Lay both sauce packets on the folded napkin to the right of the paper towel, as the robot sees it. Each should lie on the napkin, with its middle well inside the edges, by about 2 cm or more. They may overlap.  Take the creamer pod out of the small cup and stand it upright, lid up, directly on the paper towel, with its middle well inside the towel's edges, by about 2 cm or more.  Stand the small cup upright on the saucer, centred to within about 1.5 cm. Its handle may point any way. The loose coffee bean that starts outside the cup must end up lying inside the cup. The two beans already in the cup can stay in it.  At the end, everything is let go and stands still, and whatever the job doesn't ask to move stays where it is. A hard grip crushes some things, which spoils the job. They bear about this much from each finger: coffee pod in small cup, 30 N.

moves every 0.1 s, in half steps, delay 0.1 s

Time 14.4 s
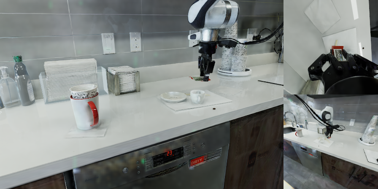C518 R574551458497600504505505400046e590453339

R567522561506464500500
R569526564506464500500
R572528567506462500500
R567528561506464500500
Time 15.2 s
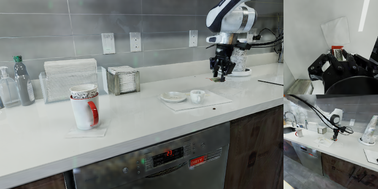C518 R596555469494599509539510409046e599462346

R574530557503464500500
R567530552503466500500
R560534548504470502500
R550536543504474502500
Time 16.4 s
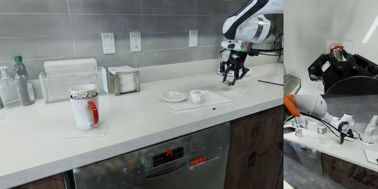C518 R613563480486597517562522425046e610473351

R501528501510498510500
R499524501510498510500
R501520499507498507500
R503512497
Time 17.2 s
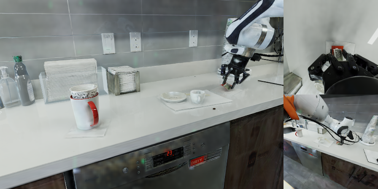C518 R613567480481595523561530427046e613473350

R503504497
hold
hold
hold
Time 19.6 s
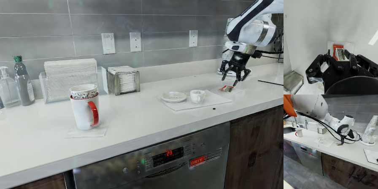C518 R613562481480595525562532428062e613470349

R445438445485514495500
R452464449485514495500
R446482444483514491473
R449494438483516488473
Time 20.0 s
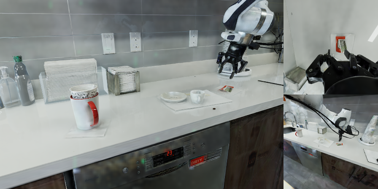C518 R605552476481596522558529424060e609462345

R445498431482518487476
R462498445486514488485
R460494444488514487494
R460490441486516486500
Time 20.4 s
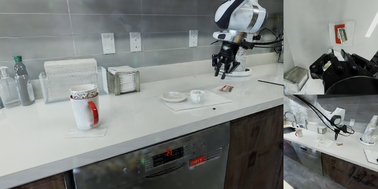C518 R595552469484597516554523419035e604457341

R452490435483518486500
R461490448488514487500
R459488448488514487500
R456488445488516487500
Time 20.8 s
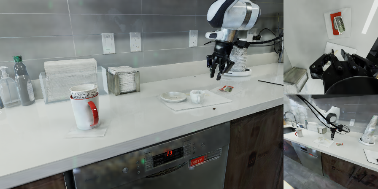C518 R586551461488599511549516414035e600452338

R447488440486518486500
R461488454489514486500
R459486454489514486500
R456486451488516487500
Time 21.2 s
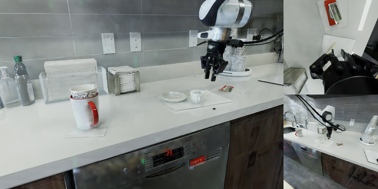C518 R577550453491599506544509411035e596449335

R447486445486518486500
R464488460490514487500
R464486462492512486500
R470486465493512487500
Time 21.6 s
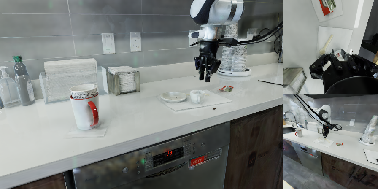C518 R568549445494600500538502408035e592447332

R471488467492512489500
R476488475495512489500
R482492481495510489500
R486494486496508490500
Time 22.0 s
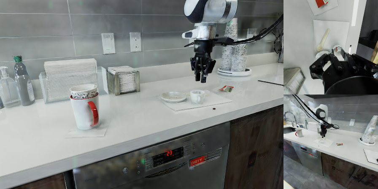C518 R562549440497600496534497406035e590445330

R490496490496506490500
R493498493499506490500
R497496497499504490500
R500498500500504492500
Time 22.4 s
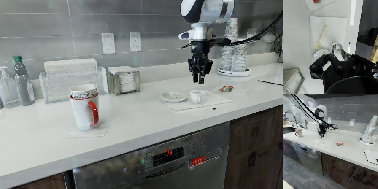C518 R559550437498600494531495405035e589445330

R501500501500502492500
R501504501502502493500
R500504503502502493500
R500502506502502493500
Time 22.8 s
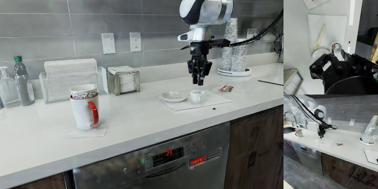C518 R558551435498600493531494405035e589445330

R501498510504502493500
R501494513504502493500
R503494514504502493500
R504492516504502493500
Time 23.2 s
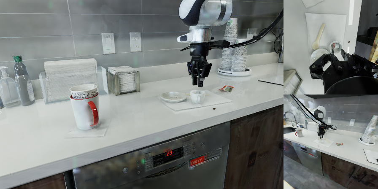C518 R558552434498600492531493405035e588445330

R504492516504502493500
R503492514504502496500
R501494513
R500496511
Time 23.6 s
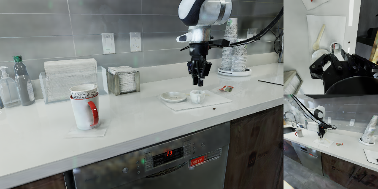C518 R558551435501600493530494405035e588445330

R500498508
R500500506
R500502503
R499504501
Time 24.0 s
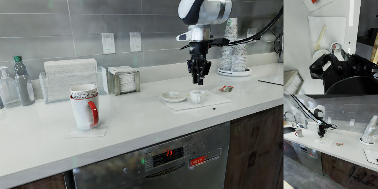C518 R559550436501600495530494405035e588445330

R499504501
R499504501
R499504501
R499504501
R499504501
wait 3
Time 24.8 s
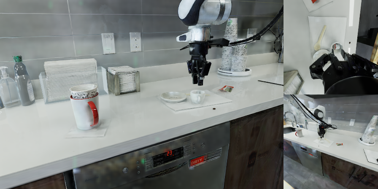C518 R559551436501600494529494405035e588445330

hold
hold
hold
R500512497499500499478
R500522497499500499478
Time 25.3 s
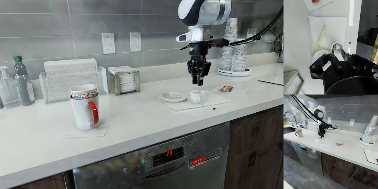C518 R559551437501600494529494405034e588445330

R502530496500500500481
R501524499500500500490
R503524500
R501520501
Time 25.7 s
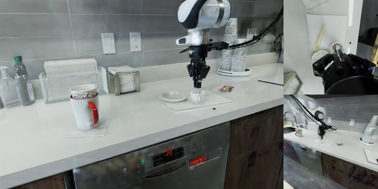C518 R558554436501600492530493405013e588446332

R503520503
R504516502
R504516502
R503518500
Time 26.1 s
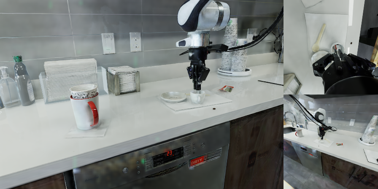C518 R558556436501600492530492405013e588447332

R504516499
R504516499
R504512499
R504508499
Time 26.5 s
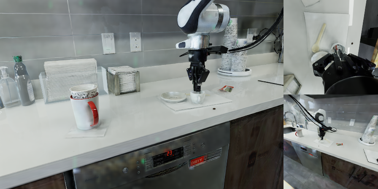C518 R558558436501600492530492405013e588448333

R506506497
R506506497
R506506497
R504504496
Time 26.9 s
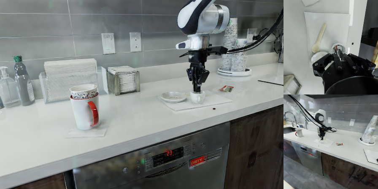C518 R558559437501600493530493405013e588448333

R504500496
R503496494
R503494494
R503492494
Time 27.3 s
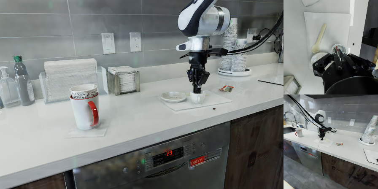C518 R558560437501600494530494405013e588448333

R502494496
R502494496
R501498499
hold
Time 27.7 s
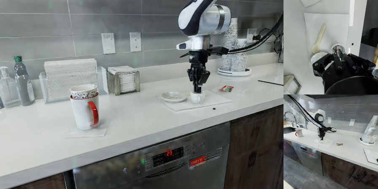C518 R559559436501600494530494405013e588447332

hold
R499502501500502500489
R499502501500502500489
R499502501500500500491
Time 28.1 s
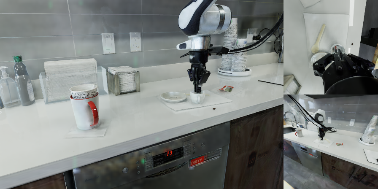C518 R559559436501600494529494405006e588447332

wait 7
R499490501
R499478501
R499458501
R499436501
R499414499
